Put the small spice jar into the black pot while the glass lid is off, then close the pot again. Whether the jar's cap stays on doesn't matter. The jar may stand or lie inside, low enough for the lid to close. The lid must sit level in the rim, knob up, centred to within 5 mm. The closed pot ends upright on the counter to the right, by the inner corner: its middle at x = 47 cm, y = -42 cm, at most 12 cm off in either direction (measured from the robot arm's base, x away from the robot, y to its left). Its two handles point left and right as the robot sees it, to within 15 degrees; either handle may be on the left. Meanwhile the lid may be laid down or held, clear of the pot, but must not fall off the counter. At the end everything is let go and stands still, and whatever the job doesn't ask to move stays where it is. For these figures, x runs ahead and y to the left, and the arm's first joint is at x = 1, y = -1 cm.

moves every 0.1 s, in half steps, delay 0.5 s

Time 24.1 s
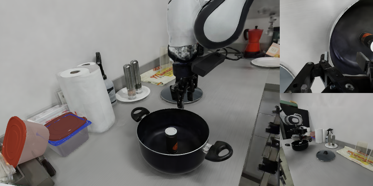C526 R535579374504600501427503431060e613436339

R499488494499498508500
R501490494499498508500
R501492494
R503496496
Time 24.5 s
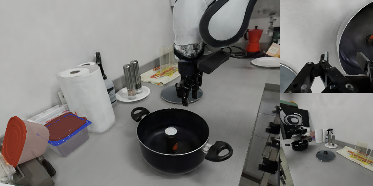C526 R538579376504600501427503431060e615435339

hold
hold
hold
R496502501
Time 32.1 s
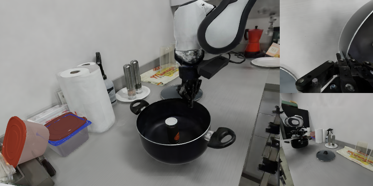C526 R540581379504600499428502431004e613436342

R542478655497440508496
R530482655497438508496
R524486654497438506496
R522488652497436506496
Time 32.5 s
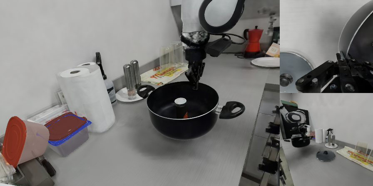C526 R550573396504600500436503423004e621433342

R525490649497436506496
R525490645497436506496
R526490641497436506496
R526488637497436506496
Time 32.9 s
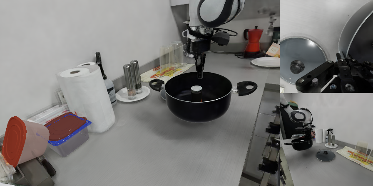C526 R561571418503600500461501408004e622435348

R525488632497436506496
R526488626497436506496
R524488620497436506496
R527490615497436506496
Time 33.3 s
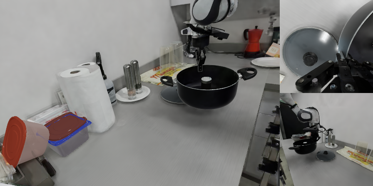C526 R568571439503600500491501400004e620439357

R529490613497436506496
R534488607497436506496
R536488606497436506496
R543488603497438504496
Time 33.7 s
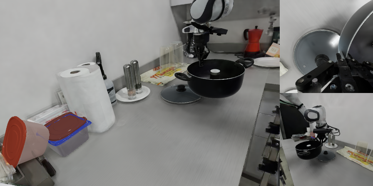C526 R575571458503600501522500402004e619445366

R547490603497438504496
R546508595499450504496
R547528589499460504496
R535560571500474502496
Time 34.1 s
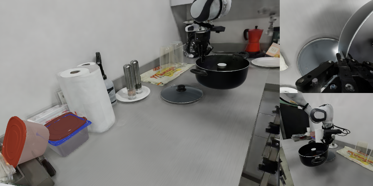C526 R582571473502600500551499414004e621450375

R523586555500482502496
R507590539500488502496
R494582531502492502496
R488556527506494503496
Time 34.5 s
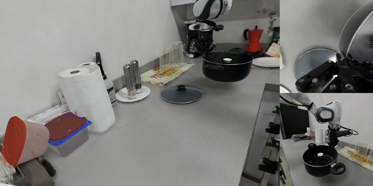C526 R591573485501600500571499430004e624457382

R489534525506494503496
R491516523506494503496
R495508524506496503496
R497506522506496503496
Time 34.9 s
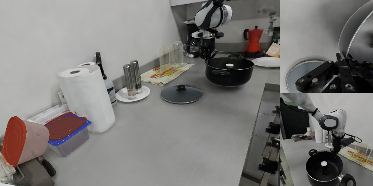C526 R596586490501600497576497435004e625466389

R497512520506496503496
R497512520506496503496
R497510520506496503496
R498508518506496503496
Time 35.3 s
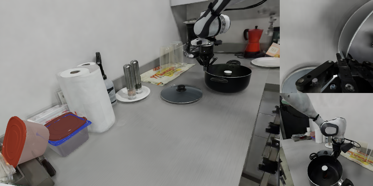C526 R595595491501600497576497435004e624472393

R500508518506496503496
R500508518506496503496
R500508518506496503496
R498506516506496503496
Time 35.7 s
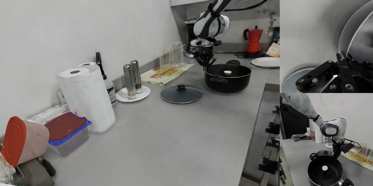C526 R595595491501600497576497436004e624472393

R498504514504496503496
R499502510
R497502506
R497502504
R498502502
hold
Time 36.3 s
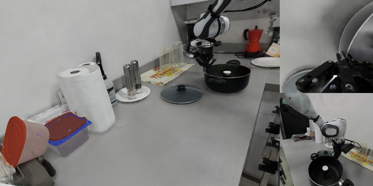C526 R595596493501600498577498436004e624473393

hold
hold
R498502502502500500540
R498500502502500500540
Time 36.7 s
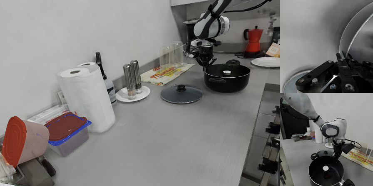C526 R595596494500600499577499437004e624474394

R498480498500500500540
R501460490496502499540
R498422484496504499540
R495390475494508499540
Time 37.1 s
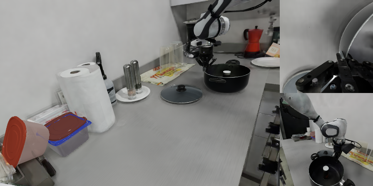C526 R595596494500600499578499437005e624474394

R470390450492526497536
R447402426490544497527
R418438400490562497517
R401470382490574497508
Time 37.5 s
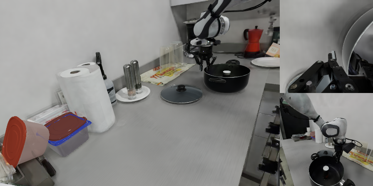C526 R594594497499600503578502438039e624473393

R398490374490582497500
R401496376490584497500
R407502383492586497500
R412508387495588495500
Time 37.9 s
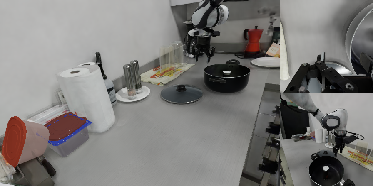C526 R589580496498600504571504430076e623467390

R417520394497586496500
R421530399497584496500
R441532415497564496500
R461530432497546496500
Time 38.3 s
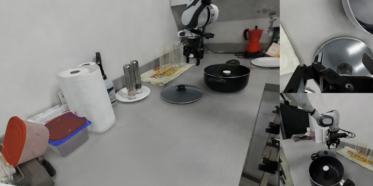C526 R569579483498600501542502409080e615463384

R487522458499530496500
R507512475499520496500
R518504482499514496500
R520500485497512496500
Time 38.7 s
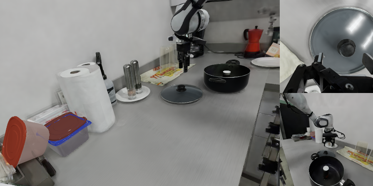C526 R553583470498600501505501400080e607462379

R517500482497510496500
R515500480497510496500
R511498479496508497500
R509496481
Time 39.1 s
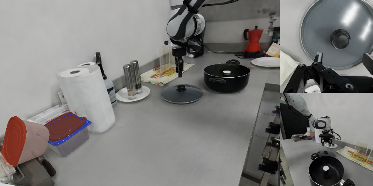C526 R547586465499600501494501400080e603463377

R506492487
R505490491
R505490495
R504492497
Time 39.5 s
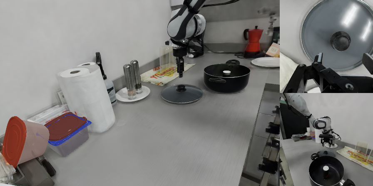C526 R548587465499600501490501400080e603463376

R503496496
hold
hold
R498504502
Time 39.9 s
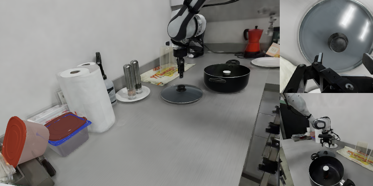C526 R549587464500600500488500401080e603462376

R498504502
R498502502
R498502502
R498502502
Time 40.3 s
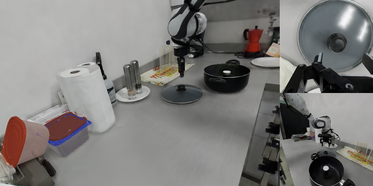C526 R550586463500600500488500401080e603462375

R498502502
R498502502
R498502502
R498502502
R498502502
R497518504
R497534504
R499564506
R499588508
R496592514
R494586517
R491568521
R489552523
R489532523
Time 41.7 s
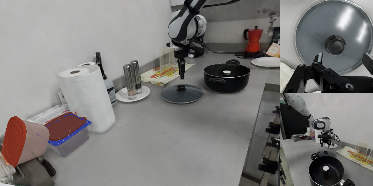C526 R550590462501600498488498401080e603463376

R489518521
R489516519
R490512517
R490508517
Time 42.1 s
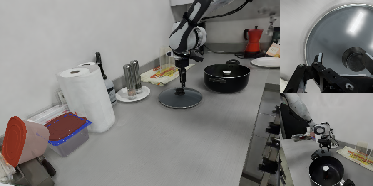C526 R551602461502600498488498401080e601469379

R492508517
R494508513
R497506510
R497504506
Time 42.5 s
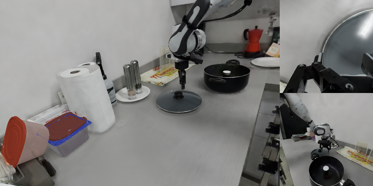C526 R551604461502600498488498401080e600471380

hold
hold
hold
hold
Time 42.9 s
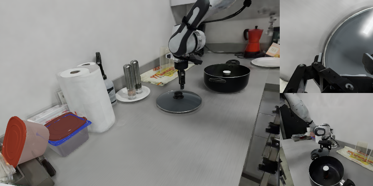C526 R550605463500600499489499401080e600472380

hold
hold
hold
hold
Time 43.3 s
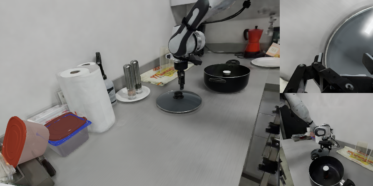C526 R549605464500600500489500401080e600473381

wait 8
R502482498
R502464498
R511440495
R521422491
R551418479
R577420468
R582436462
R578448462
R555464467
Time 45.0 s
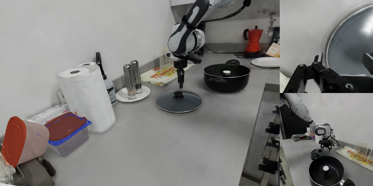C526 R549602465499600500489500401080e601471380

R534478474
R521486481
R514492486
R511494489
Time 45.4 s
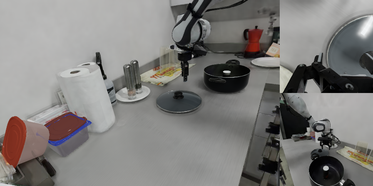C526 R556592464499600500488500401080e605463377

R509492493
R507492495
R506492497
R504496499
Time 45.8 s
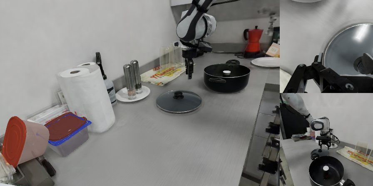C526 R560589461499600499488499401080e607458375

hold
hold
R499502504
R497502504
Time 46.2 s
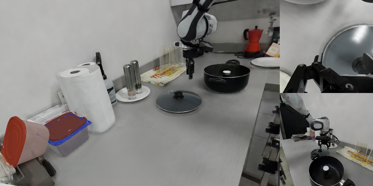C526 R561589460499600499488499401080e608458375

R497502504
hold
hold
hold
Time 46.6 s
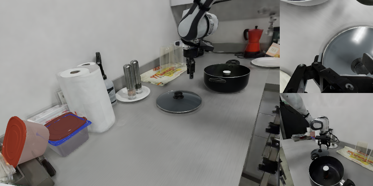C526 R561588460500600499489499401080e608457374

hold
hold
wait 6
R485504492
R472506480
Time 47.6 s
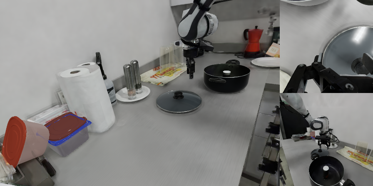C526 R561588460500600499489499401080e608457374

R445510456
R422512435
R410516421
R406520415
R429538430
R451554445
R478568469
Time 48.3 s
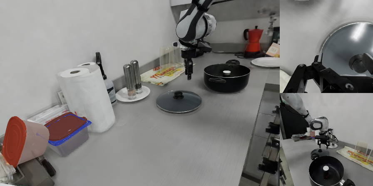C526 R557589457500600500489500401080e606457373

R496574485
R503566494
R502554498
R498532500
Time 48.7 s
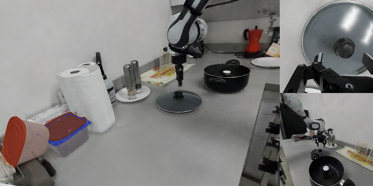C526 R542592446500600500489500401080e601458369

R494516501
R492504501
R494500501
R494500499
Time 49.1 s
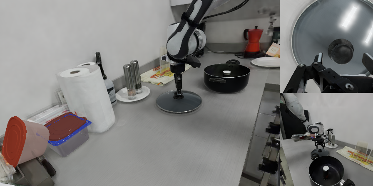C526 R541602443501600500489500401080e597463370

R496500497
R496500497
hold
hold
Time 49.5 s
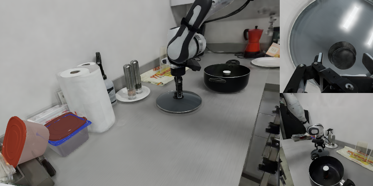C526 R541605443502600501489501401080e596465371

hold
hold
hold
hold
